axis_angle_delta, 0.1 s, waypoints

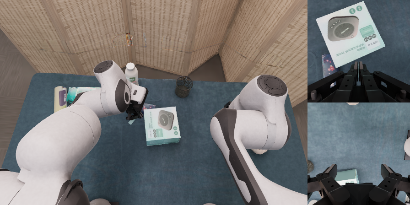R 332 -250 301, 0 0 -100, -100 1 0, 85. L 419 88 181, -13 -33 -94, -96 26 4, 2. Camera 75 24 1047, 43 0 -90, 4 -100 2

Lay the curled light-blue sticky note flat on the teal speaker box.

left position: 1.2 -5.1 0.2; rotation: -0.82 0.52 0.23 16.5; gripper: 0.0
